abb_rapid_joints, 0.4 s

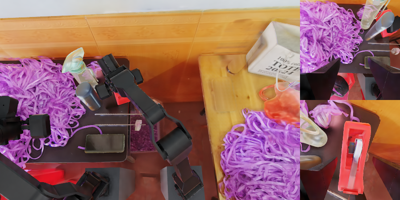R joints 34 115 87 -35 4 9, 407 98 72, 42 19 -89, 42 -91 0, 72. L joints 54 76 90 -87 21 49, 194 328 259, 44 0 -90, 3 -100 1, 56. Camera 42 -37 815, 36 0 -93, -2 -100 -1
T_ROB_R: MoveAbsJ [34.5,115.2,87.0,-34.9,4.5,8.9], vmax, fine, tool0;
T_ROB_R: g_MoveTo 71.9;
T_ROB_L: MoveAbsJ [54.3,76.4,89.5,-87.1,21.3,49.4], vmax, fine, tool0;
T_ROB_L: g_MoveTo 56.2;

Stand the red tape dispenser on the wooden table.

T_ROB_R: MoveAbsJ [34.4,117.6,84.8,-30.5,4.5,9.3], vmax, fine, tool0;
T_ROB_R: g_MoveTo 71.8;
T_ROB_L: g_MoveTo 56.7;
